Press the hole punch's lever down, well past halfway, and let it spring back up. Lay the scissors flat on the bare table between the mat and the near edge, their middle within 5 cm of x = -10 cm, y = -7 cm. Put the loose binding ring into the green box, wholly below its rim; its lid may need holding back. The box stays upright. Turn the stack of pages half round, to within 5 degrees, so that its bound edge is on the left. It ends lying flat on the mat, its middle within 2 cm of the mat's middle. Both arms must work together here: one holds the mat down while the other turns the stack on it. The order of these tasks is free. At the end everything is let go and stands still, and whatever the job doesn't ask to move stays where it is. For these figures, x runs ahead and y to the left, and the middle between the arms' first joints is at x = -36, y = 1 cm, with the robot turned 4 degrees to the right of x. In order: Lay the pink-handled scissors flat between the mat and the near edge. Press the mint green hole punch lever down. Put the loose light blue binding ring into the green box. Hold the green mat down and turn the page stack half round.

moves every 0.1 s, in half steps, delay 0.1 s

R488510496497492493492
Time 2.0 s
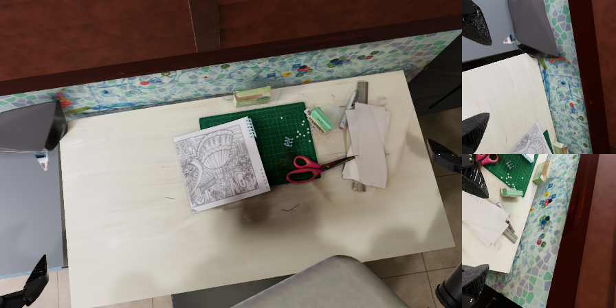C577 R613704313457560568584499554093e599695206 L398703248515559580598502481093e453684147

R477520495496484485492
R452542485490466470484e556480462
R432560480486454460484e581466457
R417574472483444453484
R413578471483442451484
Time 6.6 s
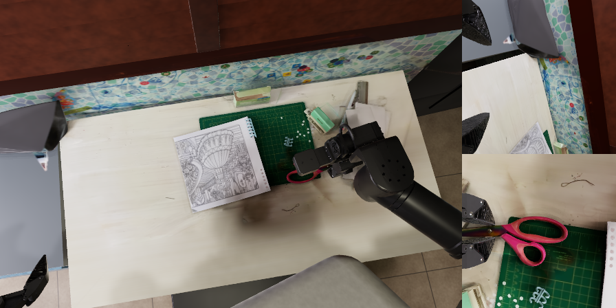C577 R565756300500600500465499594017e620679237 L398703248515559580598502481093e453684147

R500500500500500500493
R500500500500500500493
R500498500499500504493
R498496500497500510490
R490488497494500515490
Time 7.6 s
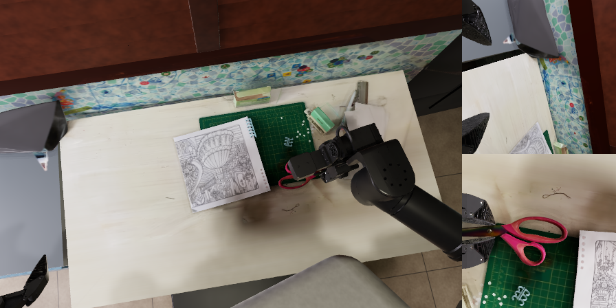C577 R554750293496600499460500592017e618680237 L398703248515559580598502481093e453684147

R414480423505462493490
R411494414502458500490
R414502411500456502490
R414500411500456500490e465512517
R435516432500466500490e471506520
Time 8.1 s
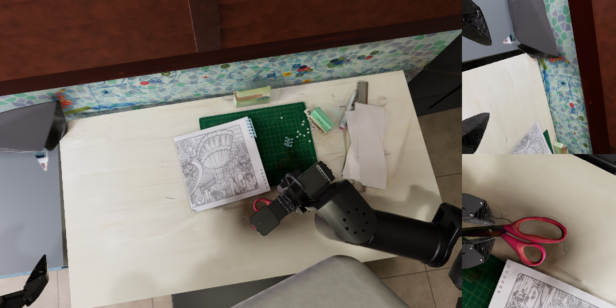C577 R533748271500600500430499571017e612682240 L398703248515559580598502481093e453684147

R458532457500476500490
R482540483500490500490
R493536495
R500526500
R500516498e500492512
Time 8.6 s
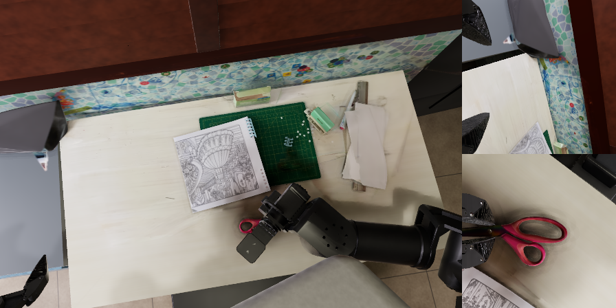C577 R528756266499600501423499564017e608684242 L398703248515559580598502481093e453684147

R498506500e502492514
R501500504
hold
hold
R502500502500500500520
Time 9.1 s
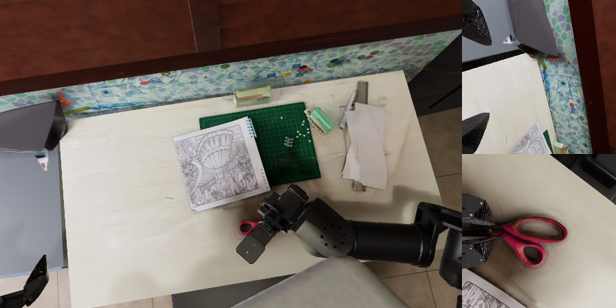C577 R528757266499600500423499564017e608683243 L398703248515559580598502481093e453684147

R502500502500500500520
R500500502500500500516
R498500500500500500507
hold
hold
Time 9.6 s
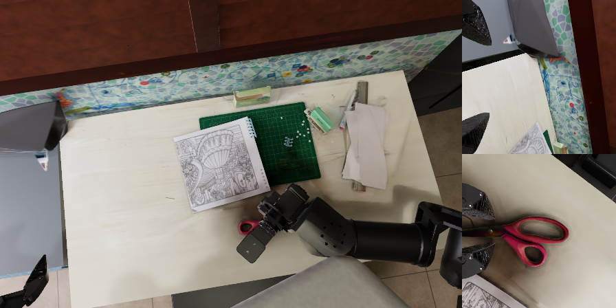C577 R528757266499600500423499564036e608683243 L398703248515559580598502481093e453684147

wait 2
R500486500
R500474500
R506446517
R514426530500502500500
R532438573502508502500e530454545
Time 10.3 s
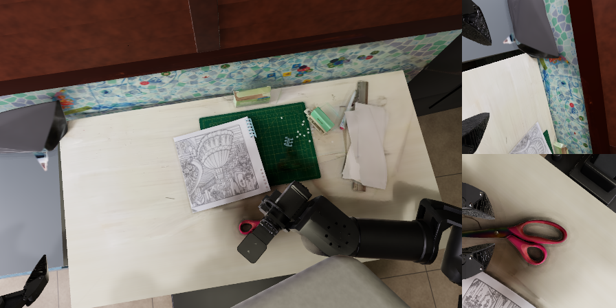C577 R530748268500600499423501564036e610680246 L398703248515559580598502481093e453684147

R548464602502510502500e540444544
R563474624504512499500
R561476620504512499500
R562478618504512501500
R562478618502512500500
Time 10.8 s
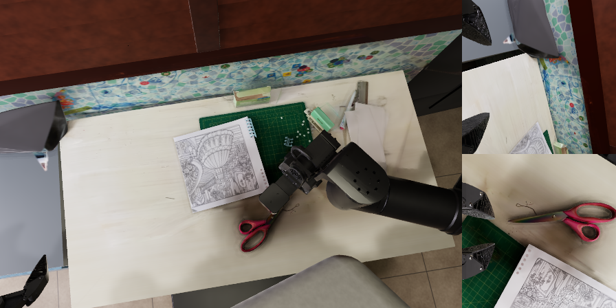C577 R543742293499600500429500570036e617669254 L398703248515559580598502481093e453684147

R562478618502514500500e511458532
R560478618502514500500e505458533
R558488612502510498500
R553500605502506498500
R544510585
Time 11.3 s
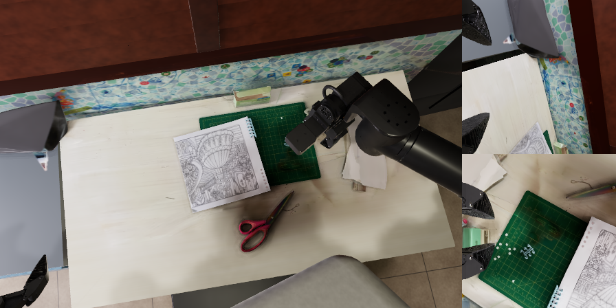C577 R557739321499600500435500576036e618662261 L398703248515559580598502481093e453684147

R536516570
R524514546
R516508529
R506504513
R501502504
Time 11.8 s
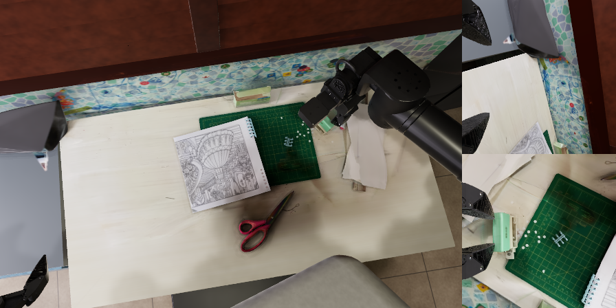C577 R563742332500600500436499577036e614660264 L398703248515559580598502481093e453684147

hold
hold
R498504500
R498508500
R498518500
R500526500
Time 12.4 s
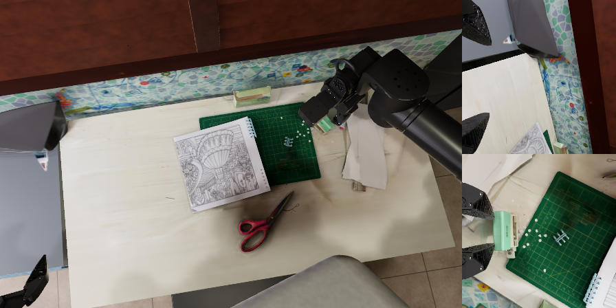C577 R562743332499600501436499577036e613660265 L398703248515559580598502481093e453684147

R502524498
R504518499
R504512501
R502512498
R500510498
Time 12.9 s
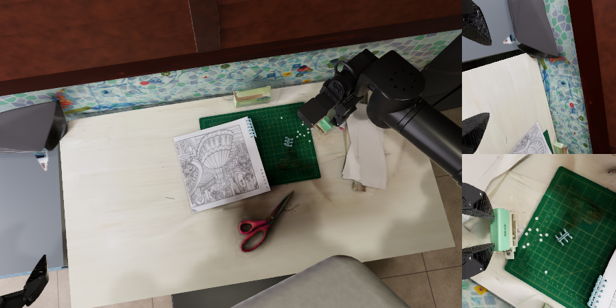C577 R563747333499600501436499577036e612661265 L398703248515559580598502481093e453684147

R499508496
R499506496
R499506496
R499506494
R499506494
R499506494
R499504496
R499504496
R499504494
R499504494
R499504496
R499506496
R499504496
R499504496
R499502494
R499498494
R497484493
R497472493
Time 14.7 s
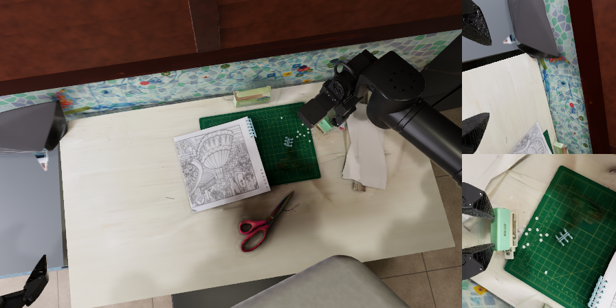C577 R563746332499600501435499576037e613660264 L398703248515559580598502481093e453684147

R491458493504480503500
R486450496509460505500
R481464495515442510500
R477484491517428511500
R480494487517424509500
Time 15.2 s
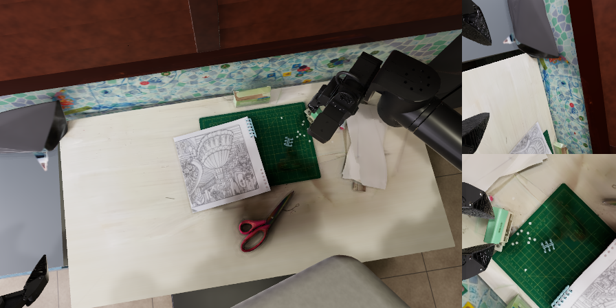C577 R557740328491599506410489542037e618656264 L398703248515559580598502481093e453684147

R479494489517426509500
R481494491519426509500
R479492491519426509500
R479492491517426509500e488492512
R475492492519424511500e486496512
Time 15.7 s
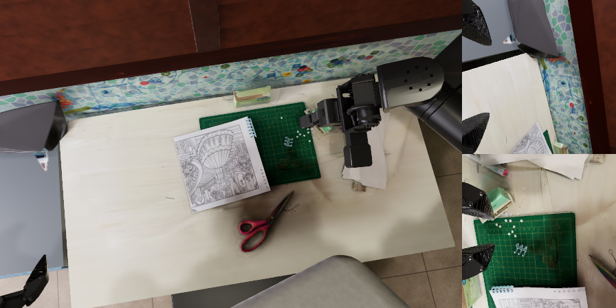C577 R550740322476597509407480471037e619652266 L398703248515559580598502481093e453684147

R469496493521426511500
R471500490523426509500
R469510487529426508500
R472522484535426509500
R475526476531434507500
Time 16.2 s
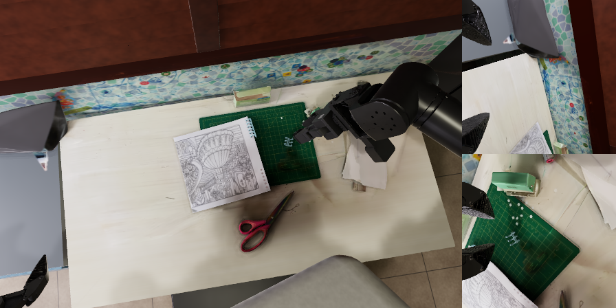C577 R541743320460591510449487415037e620651266 L398703248515559580598502481093e453684147

R483526477528442504500
R488516488519460505500
R495512493512478502500
R497502504506490501500
R497496504
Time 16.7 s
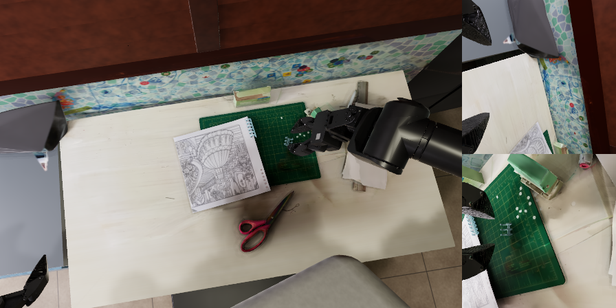C577 R538748315454588508479499402037e624650263 L398703248515559580598502481093e453684147

R501492510
R501492510
R501494508
R501496506
R499496506
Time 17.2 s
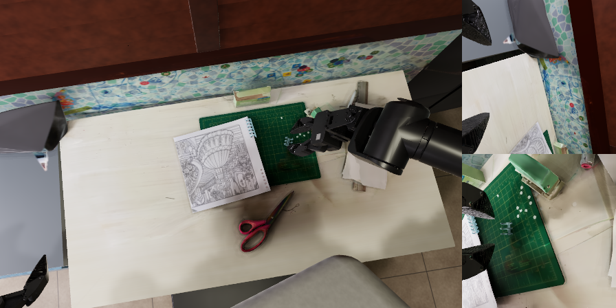C577 R539748316454588509479499402037e624650263 L398703248515559580598502481093e453684147

R499496504
hold
hold
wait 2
R500506500
R500510500
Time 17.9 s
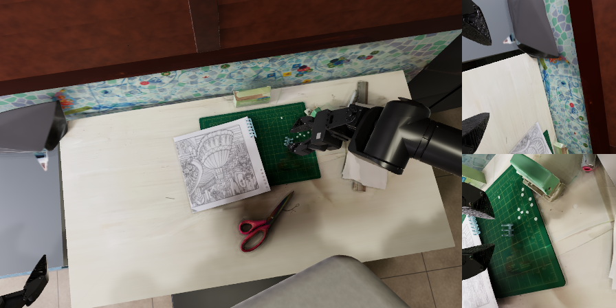C577 R538747316454588510479500402037e624650263 L398703248515559580598502481093e453684147

R500524500
R501536496
R503540494
R503538494
R503526494
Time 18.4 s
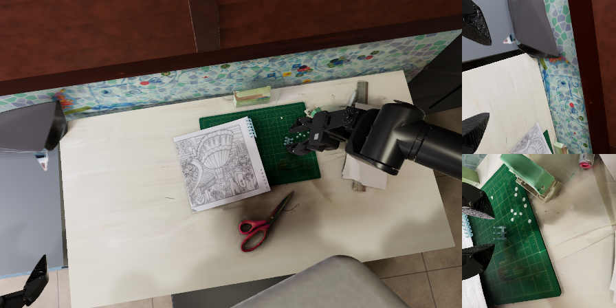C577 R538753317454588510479500402037e623652263 L398703248515559580598502481093e453684147

R503520494498498498500
R501512496
R499506494
R501504494
R501504494
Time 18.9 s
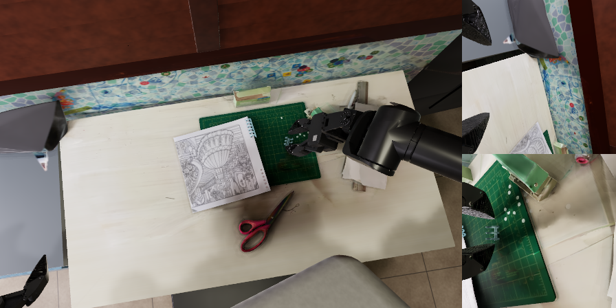C577 R538755317454588509480500402037e622653263 L398703248515559580598502481093e453684147

R501504494
R501504496
R501502496
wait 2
R500502498500500500494
R500500498500500500494
R500500498500500500487
R502500500500500500487
R502500500500500500487
R502500500500500500487
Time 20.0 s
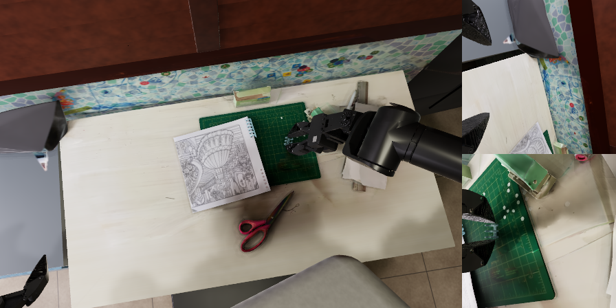C577 R538756317454588509480500402021e622653263 L398703248515559580598502481093e453684147

R500500500500500500488
R500500500500500500494
R500500500500500500494
R500500500500500500494
R500500500500500500504
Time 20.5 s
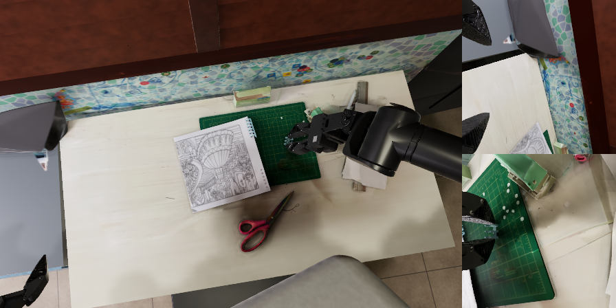C577 R538756317454588509480500402020e621653263 L398703248515559580598502481093e453684147

R500488500498506500500
R500476500494512499500
R495452507488542496500
R489434517485568494500
R474440514486574498500
R480464509490550501500
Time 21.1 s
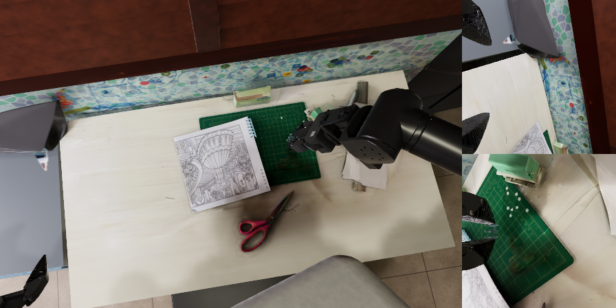C577 R538746318464592517441492420020e620655264 L398703248515559580598502481093e453684147

R489480506488550498500
R495484507490546497500
R483480506490558503500
R493488507492546503500
R488488500487558504500
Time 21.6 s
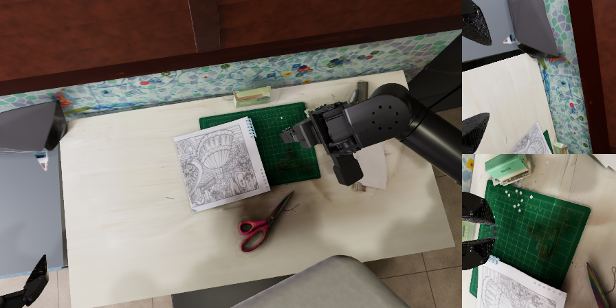C577 R536741318473594522413486453020e615663261 L398703248515559580598502481093e453684147

R486486512490586511500
R473492502491594521500
R476502497494592525500e483582423
R470500500500590530500e462590418
R470504498499592532500
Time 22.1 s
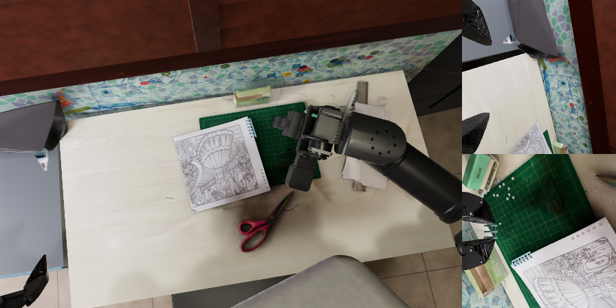C577 R532739324482591538411468533020e610678248 L398703248515559580598502481093e453684147

R472502500499592532500
R467502501502588541500
R465502503505586549500
R469504504508580556500
R469504506511576560500
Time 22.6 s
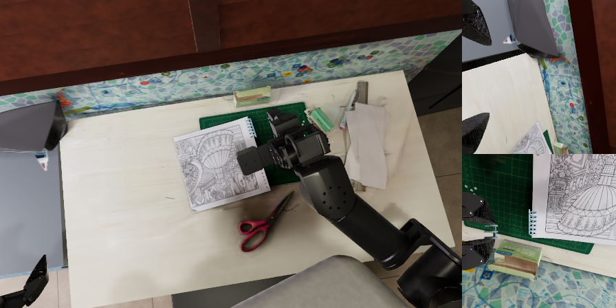C577 R525737327484581556479442579020e589694229 L398703248515559580598502481093e453684147

R475506506511576560500
R473506506513574563500e414508441
R475510506512570568500e460502468
R476506511512564570500
R480502515514560581500
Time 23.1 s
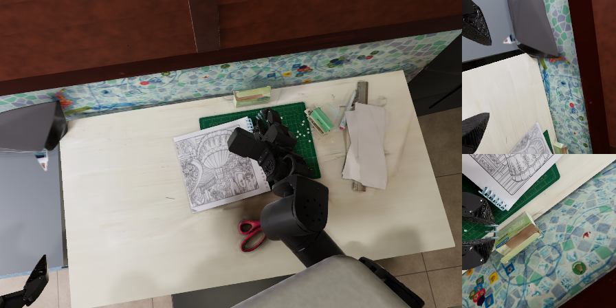C577 R518738330483563576560446559020e573698214 L398703248515559580598502481093e453684147

R487504518517562589500
R497510518515560589500e524502457
R508516515512558587500e521500469
R519522511505542559500
R516526502502522529500
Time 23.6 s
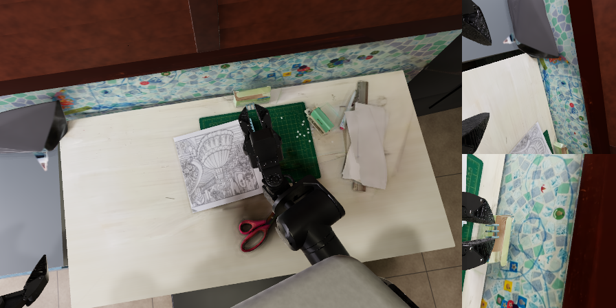C577 R514739334483541590598494521020e575698207 L398703248515559580598502481093e453684147

R502506502502510512500e504500503
R500506498e507500507
hold
R497496504
R499496504
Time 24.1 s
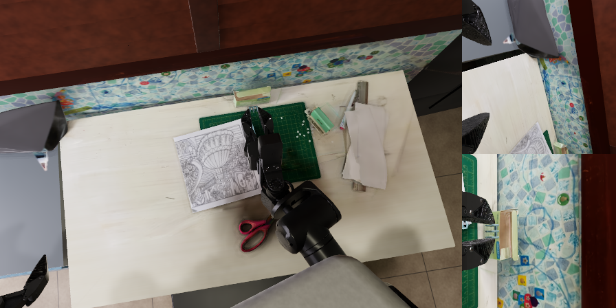C577 R514740334485539591599499517020e576698207 L398703248515559580598502481093e453684147

R499496504
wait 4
R499502506
R498504514
R494510527e512500542
R492512539e516498559
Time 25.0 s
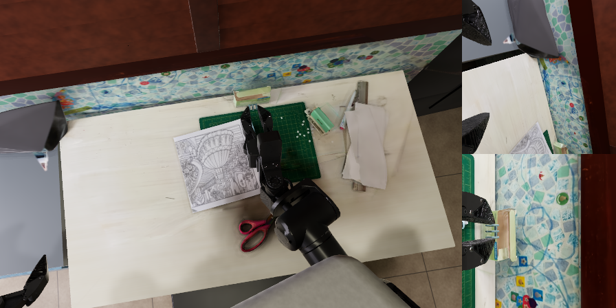C577 R514741337485539591599500516020e575698210 L398703248515559580598502481093e453684147

R494506540
R491500531
R492500525
R494500525e516494543
R497504522498498500500e524494546
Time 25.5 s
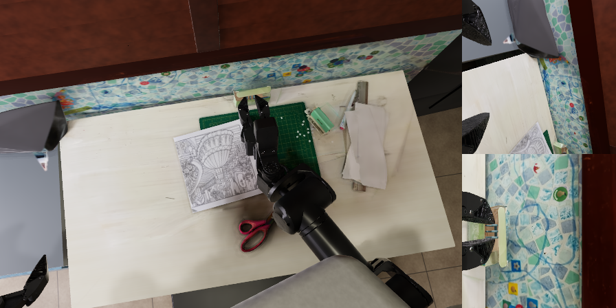C577 R512742345485539591599500516020e576697220 L398703248515559580598502481093e453684147

R497506518
R495510507494498497500
R498514502486500498500
R499504504482500497500e518490541
R501500504480500497500e523486550
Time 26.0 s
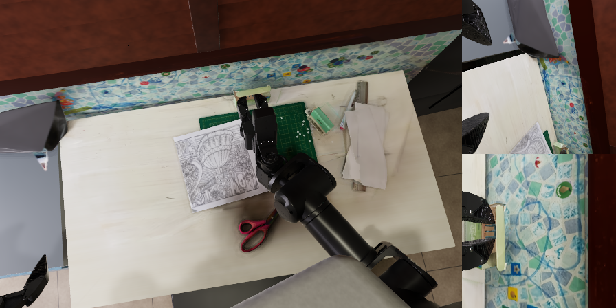C577 R512745347485547587599500517020e578696227 L398703248515559580598502481093e453684147

R499500504481498493500
R498500502479500495500
R498500502478500497500
R500500502480500497500e503482547
R500500502482500497500e509480550
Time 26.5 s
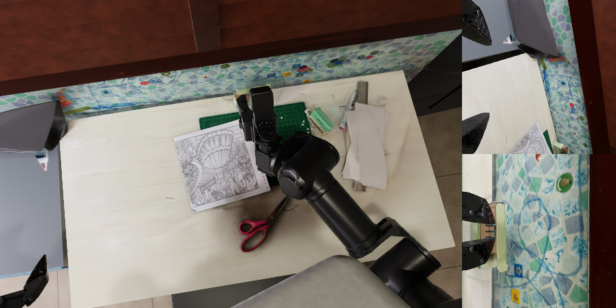C577 R511746346487564576599500517020e579693237 L398703248515559580598502481093e453684147

R503498507484498496500
R499498504488500496500
R501496504494500499500
Re510492516
Re512494512
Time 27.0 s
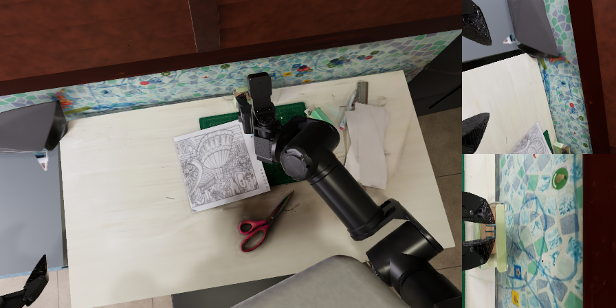C577 R512746347487571570598500518020e579690243 L398703248515559580598502481093e453684147

hold
hold
R500504498
R500504498
hold
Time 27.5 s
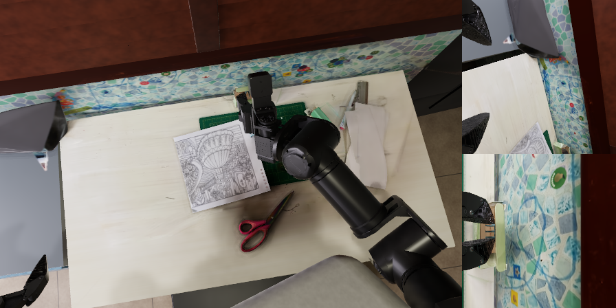C577 R512745347488571570598499518020e580689244 L398703248515559580598502481093e453684147

hold
hold
hold
R502500500500502500514 L512506512500500500460
R502498500500502500511 L525510522500500500460
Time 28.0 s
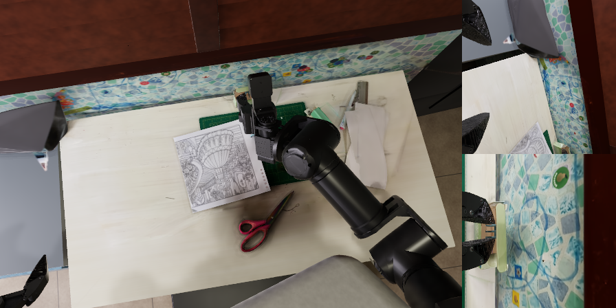C577 R512746347488571570598499518022e581689245 L398704248514559580598502481088e454684147

R500496498500500500509 L558522549500498498460
R501494494e519494511 L581532570502498498463e521500495
R505484482502500500500e530496504 L603536584505500497478e517498494
R506472475 L606542578501500494487
R505462454 L609540583
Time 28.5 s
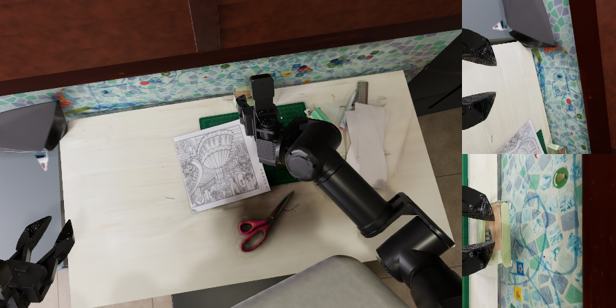C577 R513742344488570571598499517031e586689244 L415712264512558581599501485034e458686148

R509462441 L609538587503500496500e501514522
R527470439500480498500 L610536589503500494500e494514525
R542480437500460498500 L611538583
R566492447499446496500 L609538585501500496500
R566500449499438496500 L609538585501498496500
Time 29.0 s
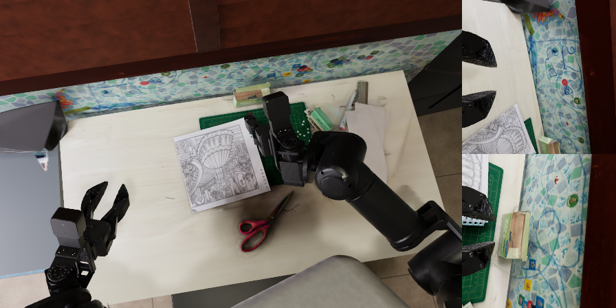C577 R519737328470571564590500543031e604684240 L439722285510557581599500488034e461690157

R575504454499436492500 L615536582497496493500e509528564
R571504454499436492500 L618536578493494493500e512526572
R571500458501436494500 L621532570489492494500
R571504454499434494500 L626528567487488494500
R572508452499434492500 L632522566483486491500
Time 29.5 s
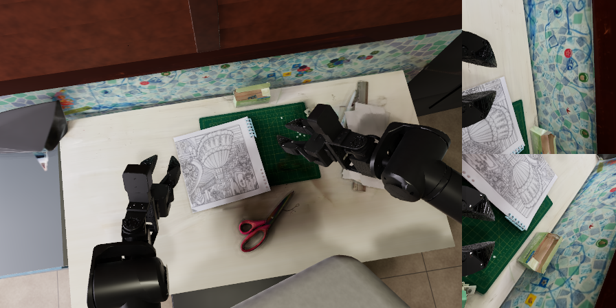C577 R535737315441573535549499587031e632664241 L466732303504564577600496498034e466697176

R573510454499436492500e535448493 L628522561481486493500
R573512454497438493500e521468493 L619524558477484495500
R571512456497438493500 L623530556473482494500e480494635
R564530461497446493500 L622534552463480493500e479478659
R555542472499454496500 L619542544451482491500e480458675
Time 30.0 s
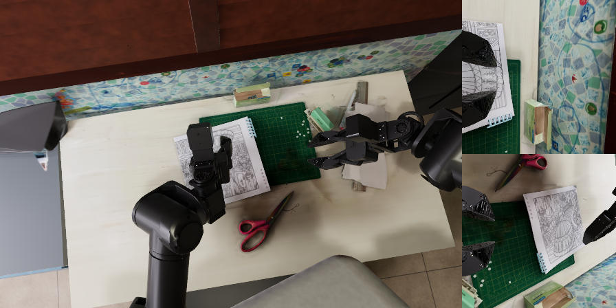C577 R552740303435576496493499600031e638655241 L495738315500577563598488514034e467696203

R531552484498476498500 L598542535447484492500e485442674
R512554500 L575538527448488494500e489426660
R498538500 L542524520466494499500
R500526498 L520514515482496501500
R500512500 L511506506492498501500
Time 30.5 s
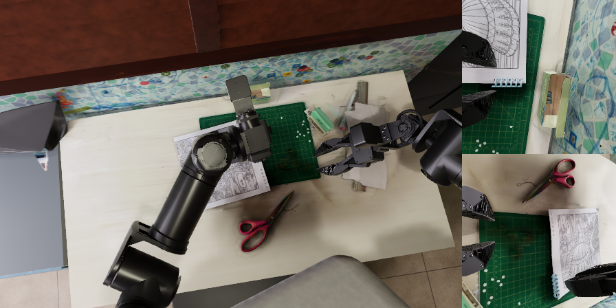C577 R556750301437577489483500598031e635659242 L513746320502595532595489528034e465685233

R500506500
hold
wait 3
R500504500 L502504500
R500508500 L502508502
R500516498 L501518506
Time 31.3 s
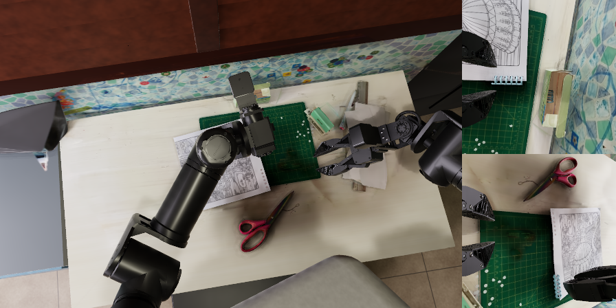C577 R556751301437577489483500598031e634660242 L514747321501595531595490528034e465683236

R500522498 L501524510e481484519
R500524498 L500528512e478480523
R500522498 L492530515
R502516500 L495528509
R502510500 L497524508
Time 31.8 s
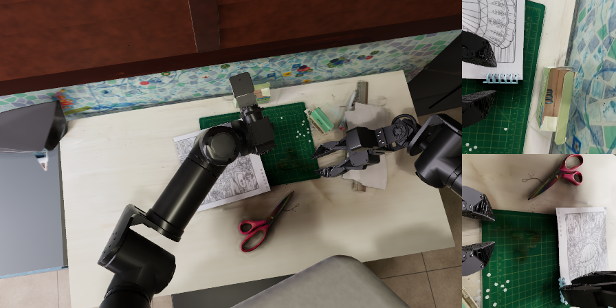C577 R556756300437577489483500598031e633662242 L514753323501595531595490529034e463680239

R500506500 L501514506e490486515
R500506500 L501510504e484484516
R500504500 L493506505
R500504498 L494504501
R500504498
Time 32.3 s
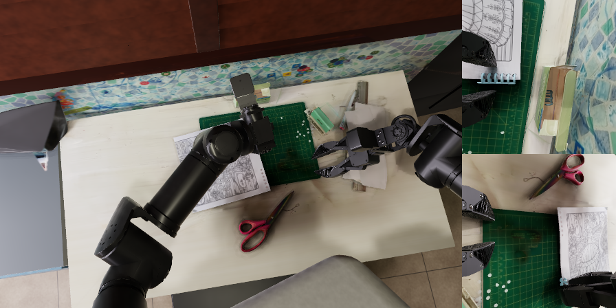C577 R556757300436576489482500598032e632663243 L514755324500595531595490528034e462678242

R500504498
R500504498
R500504498
R500504500
R500504498
R500504498
R500504498
R500504498
R500504498
R500504498
R500504498 L500500500500500498467
R500504498 L500500500500500498467
R500504498 L500500500500500500476
R500504498 L500500498498500500486
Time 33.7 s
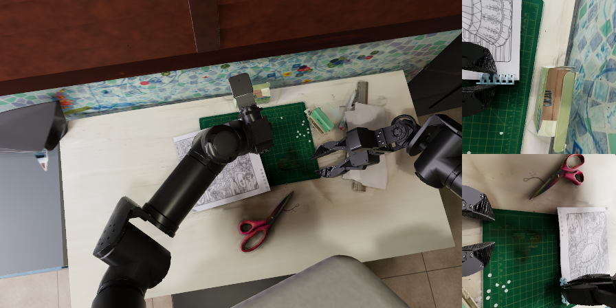C577 R556757300436576489482500598032e632663243 L514755325501595531595490528015e461678242

R500504498 L500502498498500500486
R500504498 L500502500500500500486
R500504498 L507500493500508498490
R500504498 L512500488502516498490
R500504498 L526500474502532498490
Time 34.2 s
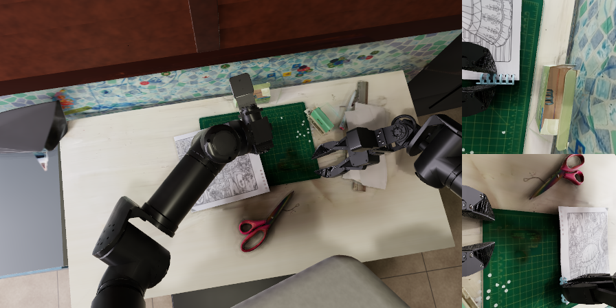C577 R556757300436576489482500598032e632663243 L515755324503595531597489523015e459677242

R500504498 L534500461502548498490
R500504498 L531500452502556498490e461480515
R500504498 L526500449502556500490e463476519
R500504498 L516500446502558502490
R500504498 L514498443502558502490
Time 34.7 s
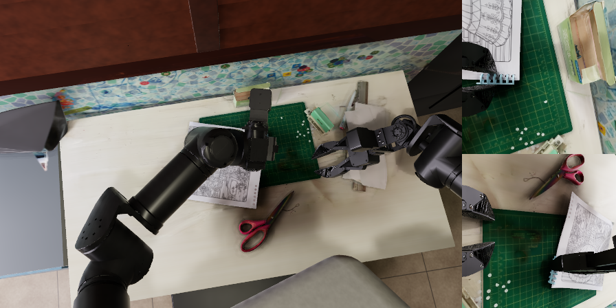C577 R556757300436576489482500598032e632663243 L524755311520594527596486476015e452674244

R500504498 L506498444502556502490
R500504498 L502500442502558500490
R500504498 L492498442502558500490
R500504498 L486498443502558502490
R500504498 L480498444502558502490
